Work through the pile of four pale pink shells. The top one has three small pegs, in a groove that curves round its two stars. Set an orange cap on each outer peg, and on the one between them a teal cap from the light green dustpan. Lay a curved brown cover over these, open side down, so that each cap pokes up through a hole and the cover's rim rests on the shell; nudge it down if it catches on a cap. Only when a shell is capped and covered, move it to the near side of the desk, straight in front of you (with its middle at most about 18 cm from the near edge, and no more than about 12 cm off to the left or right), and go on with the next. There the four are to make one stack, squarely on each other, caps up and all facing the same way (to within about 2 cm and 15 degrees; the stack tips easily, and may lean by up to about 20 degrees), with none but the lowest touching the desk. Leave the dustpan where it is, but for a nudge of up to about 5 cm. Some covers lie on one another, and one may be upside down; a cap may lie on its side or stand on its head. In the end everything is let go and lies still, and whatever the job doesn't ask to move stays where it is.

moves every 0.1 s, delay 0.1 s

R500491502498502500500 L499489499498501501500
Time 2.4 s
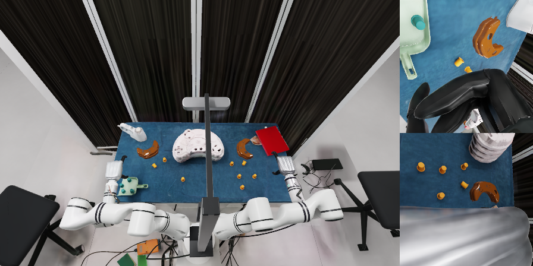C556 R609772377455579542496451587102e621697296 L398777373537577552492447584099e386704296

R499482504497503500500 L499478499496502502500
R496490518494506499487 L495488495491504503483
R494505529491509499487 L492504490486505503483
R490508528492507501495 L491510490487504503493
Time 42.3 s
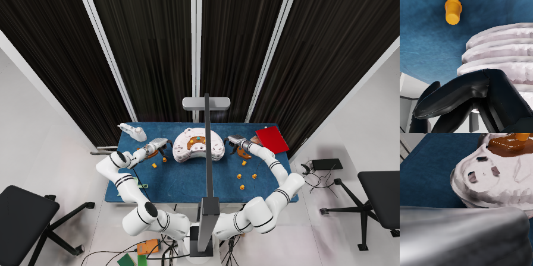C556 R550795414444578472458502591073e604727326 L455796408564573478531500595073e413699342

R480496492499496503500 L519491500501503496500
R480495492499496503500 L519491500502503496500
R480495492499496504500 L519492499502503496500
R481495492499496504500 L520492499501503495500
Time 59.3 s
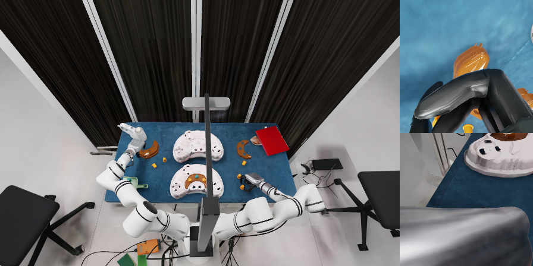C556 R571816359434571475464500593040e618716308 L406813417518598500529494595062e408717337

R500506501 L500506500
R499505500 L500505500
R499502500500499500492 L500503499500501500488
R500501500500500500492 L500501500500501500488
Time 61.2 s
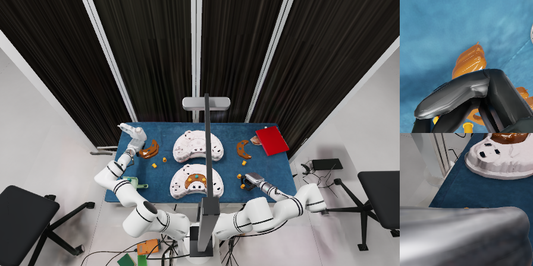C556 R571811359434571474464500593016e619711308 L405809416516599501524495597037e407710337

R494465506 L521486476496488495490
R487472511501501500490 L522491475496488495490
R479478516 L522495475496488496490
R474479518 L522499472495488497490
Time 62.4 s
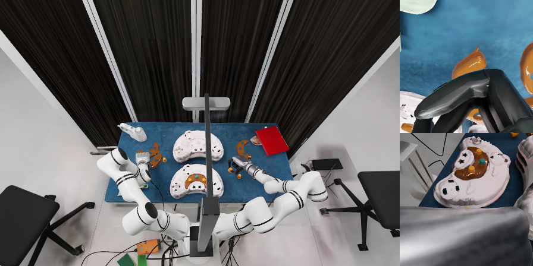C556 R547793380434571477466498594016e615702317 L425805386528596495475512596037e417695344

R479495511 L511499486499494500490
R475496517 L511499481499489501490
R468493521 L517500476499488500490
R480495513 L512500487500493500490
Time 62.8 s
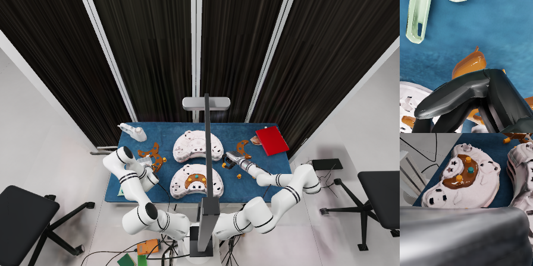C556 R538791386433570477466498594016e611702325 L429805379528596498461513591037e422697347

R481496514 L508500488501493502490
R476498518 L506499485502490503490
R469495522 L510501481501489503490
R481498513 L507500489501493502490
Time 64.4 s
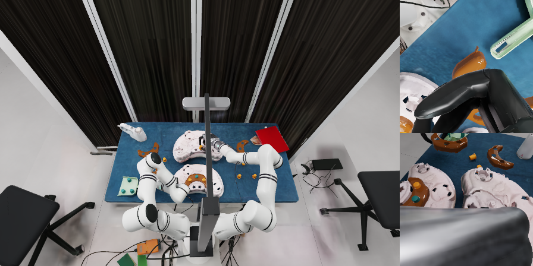C556 R504787414432570479468497595016e578702349 L437805358510598515421498561037e447719352

R481501512 L503503495500496501490
R476501517500501500490 L502505495501495501490e518498500
R470499520 L503507494501494501490e521499500
R477510513 L502508496501496502490
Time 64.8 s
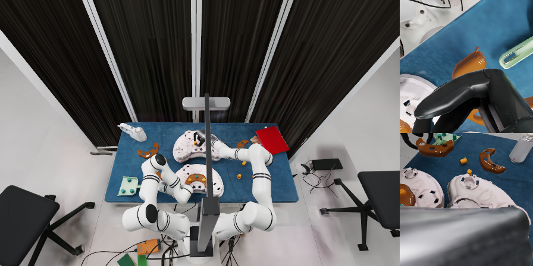C556 R494786422432570480468497595016e568705352 L438808354506598516416496554037e452721352

R487519507 L501509497501497501490
R494515501 L501510497500497501490
R498506499 L500510498e510502498
L500510498500498501490e511501498
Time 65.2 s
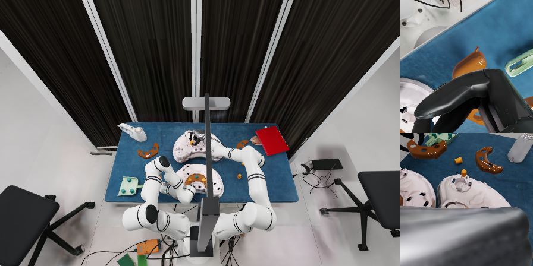C556 R490791423432570479468497595016e563709352 L438811353505598517414495551037e455723351

L500509500
L500509500500498500490
L500509500
L500510501
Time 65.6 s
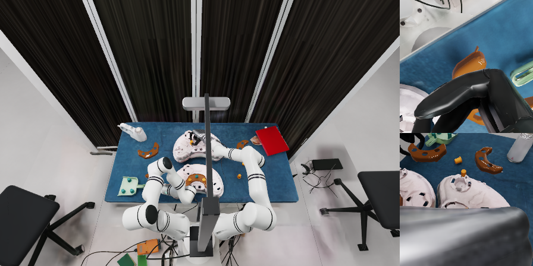C556 R491791424432570479468497595016e563709352 L439815353504598518412495548037e458725350

L499510500500499500490
L499509500
L499508500500498501490
L500505500
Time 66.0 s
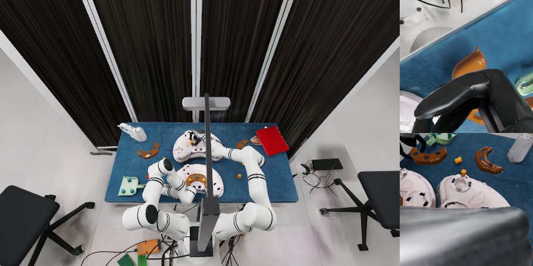C556 R490791424432570479468497595016e563709352 L439819353504598518412495547037e459727349

L500503500
L499501499500500500525
L499500500500500500525
L499499500500500500513
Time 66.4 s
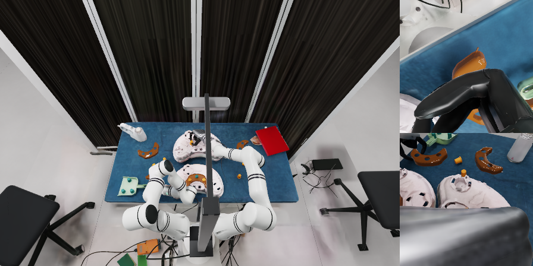C556 R490791423432570479468497595016e563709352 L439820353503598518411495546048e459728349

L499499501500500500505
L499489500501501499500
L499479500501502498500
L488476505501503497500
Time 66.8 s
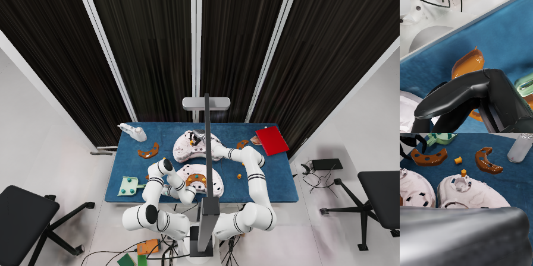C556 R490791423432570479468497595016e563709352 L438817353504598518412495547049e457726349

L477477510502504495500
L474480509502503495500
L471488509502503495496
L468494511502504494500
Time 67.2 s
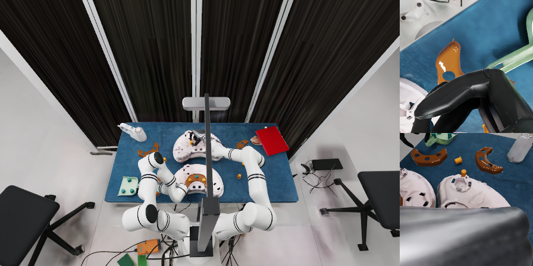C556 R490791423432570479468497595016e563709352 L429809357513597521415500552049e445715352

L463495510501503495500
L463495510502503495500
L462495511502503495500
L462495510502503495500
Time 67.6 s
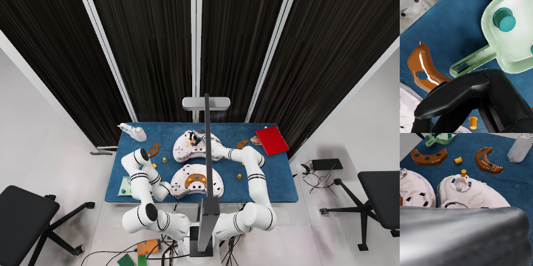C556 R490791423432570479468497595016e563709352 L416807362523595523418506557049e431707351

L476496506501501497500
L476496504501501497493
L472497509502504494493
L460495510502503495500
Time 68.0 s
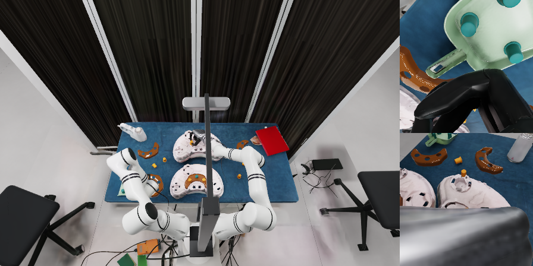C556 R490791423432570479468497595016e563709352 L406806366531592524422510561045e418699345

L460496500503504494500
L462497491504505491500
L464499483502504492500
L475500478502503495500
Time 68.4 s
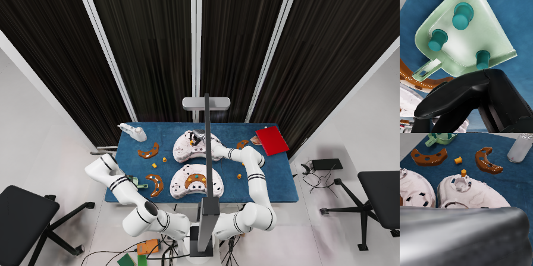C556 R490791423432570479468497595016e563709352 L392805365543587525428516568045e404693334

L487502475502503495500
L492504474501502495500e480502472
L492502480501502497500e484501476
L494501486501501497500
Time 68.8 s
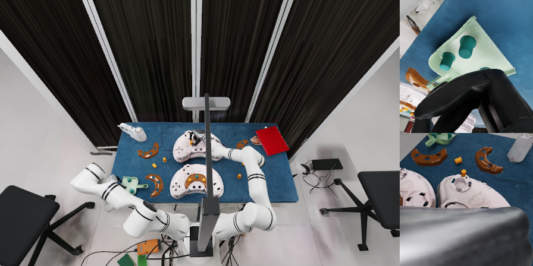C556 R490791423432570479468497595016e563709352 L388806356550583525433519571045e396693324

L496500491
L497503494501501499500
L498505496
L498507495500501499500
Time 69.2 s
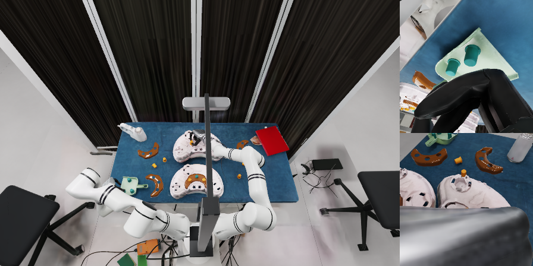C556 R490791423432570479468497595016e563709352 L387807353552582525434519573045e394694320

L499507496501501498500
L499507496
L499507496
L500503499
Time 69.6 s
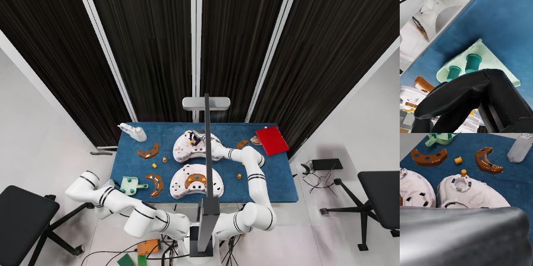C556 R490791423432570479468497595016e563709352 L387810352553581525435520573045e393696318

hold
hold
hold
R500503500 L500505501
R500507500 L501511502
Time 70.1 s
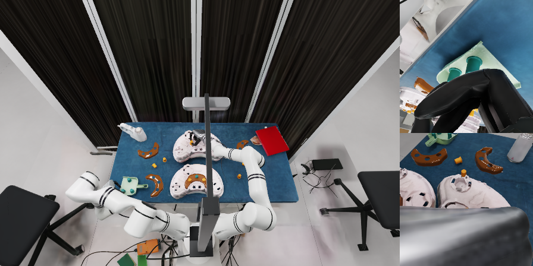C556 R490791423432570479468497595016e563710352 L387811351553581525435520573045e392698318

R501507501 L501513502500500499495
R501505501 L501512501500500499495
R500502501500501500504 L501511500
R500501501 L502510500
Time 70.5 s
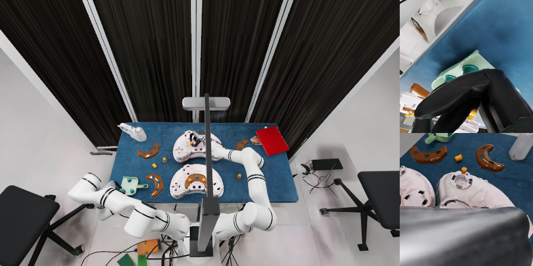C556 R491794423432570479469497595016e563712352 L387816352554580525435520574040e392702318

R500500501500500500520 L500506501500500500493
R500500500500499500520 L500503500500500500492
R500499501500500500509 L500501500500500500475
L501500500500500500478
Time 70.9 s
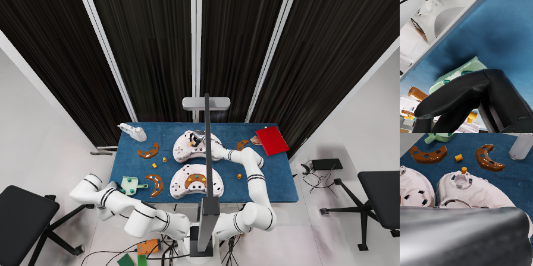C556 R491794423432570479468497595023e563712352 L387817352554580525435520574025e392704318

R502488501 L500499500500500500494
R504478500 L500499500500500500494
R517481498 L500492500500501500494
R530492493 L501484500
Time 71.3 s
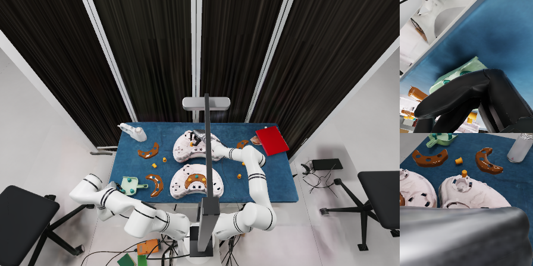C556 R493788422432570479468497595024e567708352 L387816352554580525436520574018e392702318

R536499492500499500500 L499480501
R535500493500499500505 L499473500500502500490
R535502492500500500505 L500466499500503500490
R535504490 L498462499500503501490
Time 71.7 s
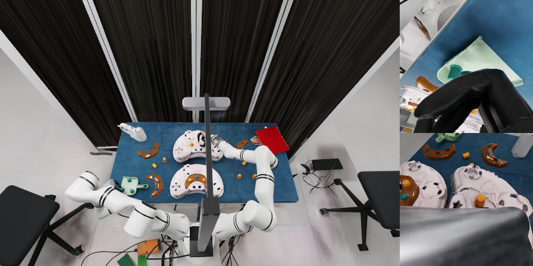C556 R505789420432570479467497594025e578707350 L388808352555580524438520575018e393695317

R523503494 L498475499
R523503493 L502476503500502500490
R528504490499499500500 L508471504500504499490
R537506490 L509464508500505500490
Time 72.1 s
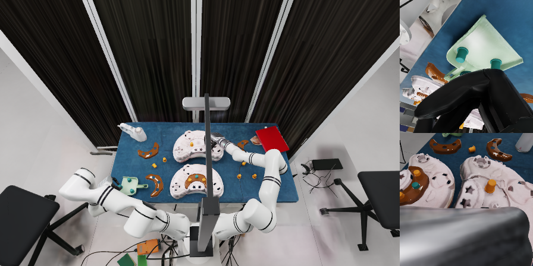C556 R516790416432570478467497594026e588709345 L389796353556580522441521578018e395683315

R524503494 L504477503
R521504490500499500505 L513487510500503501490
R524505485500499500505 L524493515500505500490
R532509482 L532492521501507499490
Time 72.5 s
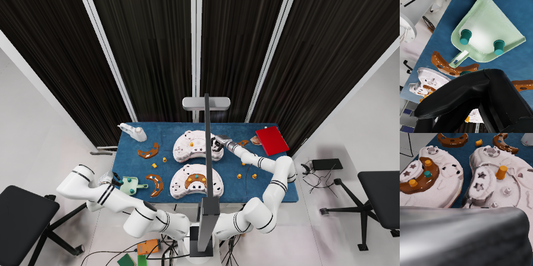C556 R528793411432570478466498594027e599714336 L395788357557580518446520582018e399673315

R521505488 L521494514500505500490
R519506487499499500500 L522497514500504500490
R520507481 L526499517500505500490
R526511477 L533500521501507499490
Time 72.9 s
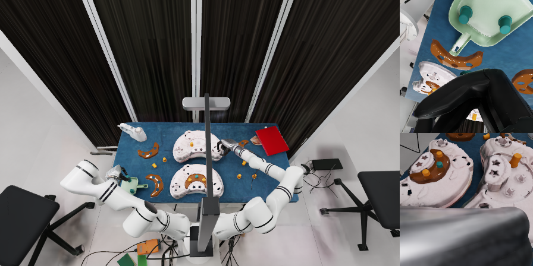C556 R538795405433571477465498594027e607721326 L404786364557581514452520585018e402672319

R517507484 L523500515501505500490
R516506484499500501505 L523500514500504500490
R520507480500499500505 L527500518500505500490
R525510476 L534500522500507499490
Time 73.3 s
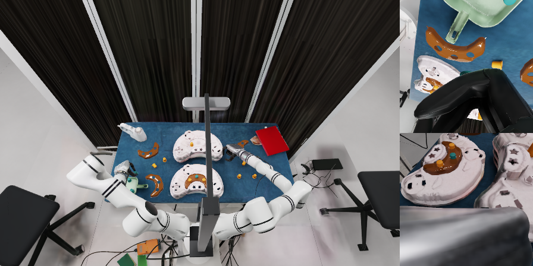C556 R547799398434571476464499593029e611730313 L414786371558581510458519589018e406672325

R515506484 L524500514500505499490
R515506484 L523500514500505500490
R520507480 L525500517500506501490
R525510476 L533499522500507500490
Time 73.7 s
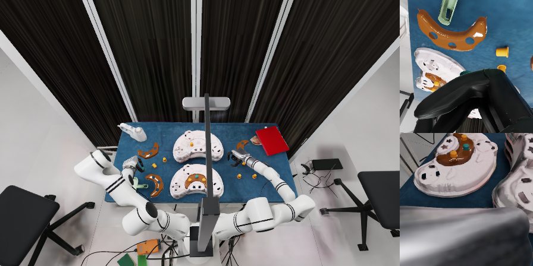C556 R554802390434571476464498593029e611736301 L424786377558581505465519592018e410673330

R517506485 L522500515500504500490
R516506485498500501505 L523500515500505500490e509502509
R520508481499499500505 L526501518500506500490e512502511
R526510477 L533499522501507499490
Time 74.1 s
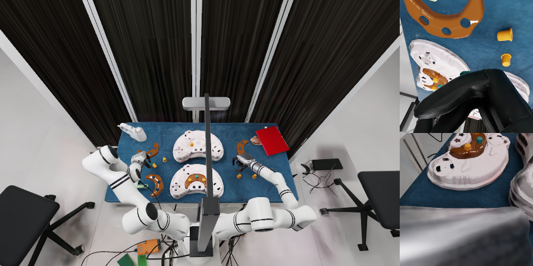C556 R562805383435571475463499593031e610740293 L434786384559581501471520594018e416673335

R517506484 L522500514500505500490
R508508492 L522500514500505500490
R504511495 L526500518500505500490
R505513494 L533499522501507500490
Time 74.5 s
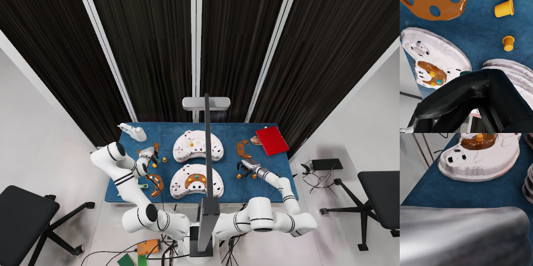C556 R567808379434571475464500593031e609742288 L442786390559581498477520595018e421674339

R504509496 L523500515501505500490
R501503498 L522500514500505500490
L525501517499505501490
L532499522500507500490
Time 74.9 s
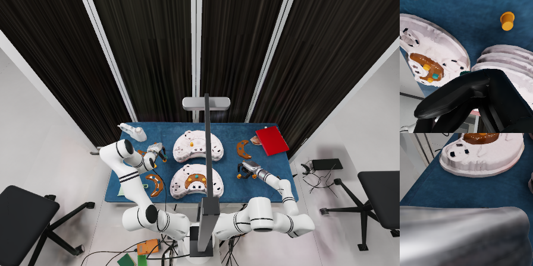C556 R568812377434571475464500593031e607744288 L454786398558581493485519597018e428674343

L522500514500505500490
L521500514501504500490
L526501518500505501490
L531500521500507501490
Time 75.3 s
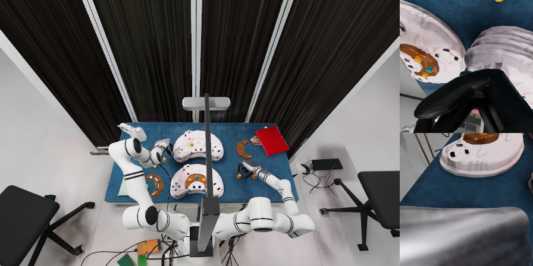C556 R568811377434571475464500593031e607744288 L464786404557581489492519598018e435676346

L521499515500505500490
L520500514500504500490
L525501518500505500490
L531500521501507500490
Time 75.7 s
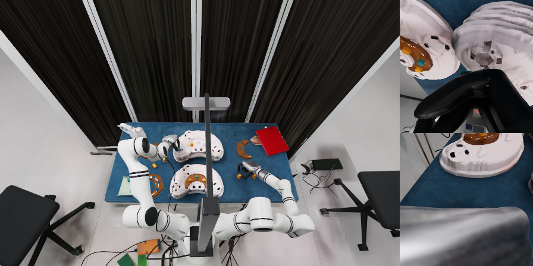C556 R568811377434571475464500593031e607744288 L475786411557581485499519598017e443677348

L520500514501505501490
L520500514500504501490
L525501517500505501490
L531500521500507500490
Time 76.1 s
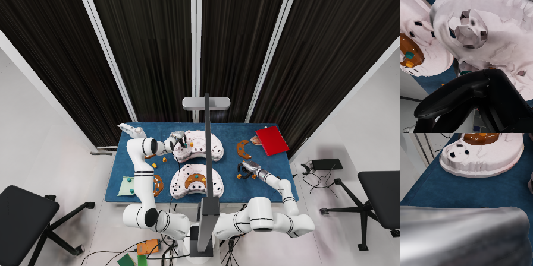C556 R568811377434571475464500593031e607744288 L484786418555581481506518598017e450681350

L521501514500505500490
L518500514500504501490
L520501515500504501490
L522500515501505500490
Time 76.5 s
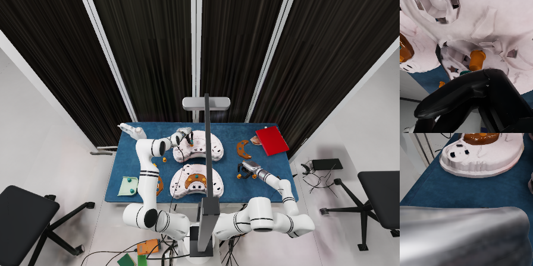C556 R568811377434571475464500593031e607744288 L492786423554581478512519598017e456685351

L517501511500504500490
L513501509500503501490
L508500506
L505504504
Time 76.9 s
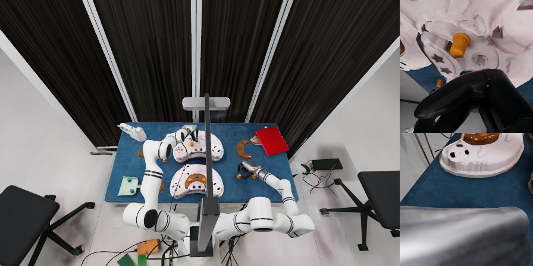C556 R568811377434571475464500593031e607744288 L499786428552582475517518597017e461690352

L503507503500501500490
L503508502
L502507502500501500490
L503507502
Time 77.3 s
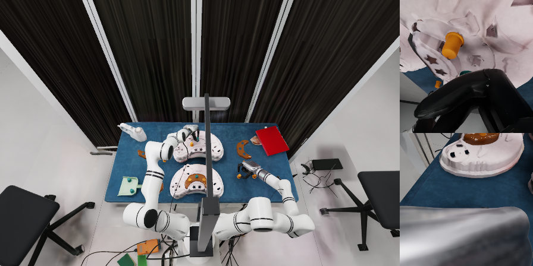C556 R568811377434571475464500593031e607744288 L501789429552582475518518597017e462693352

L503507502500502500490
L502505501
L500503501
L500501500
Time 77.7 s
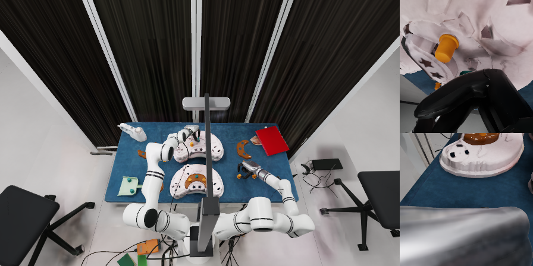C556 R568811377434571475464500593031e607744288 L502791430552582474519518596017e462696353

hold
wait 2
R499506500 L500503501
R499512500 L500506502
R498514500 L500507501
